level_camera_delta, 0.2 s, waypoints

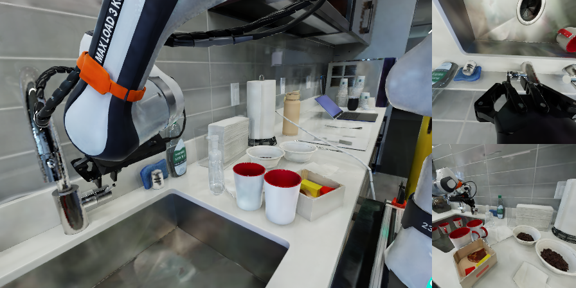R -281 231 461, -36 87 32, -63 3 -78, 34. Camera 354, -1 31 95, 100 4 0

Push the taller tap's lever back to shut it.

R531436487496500500540
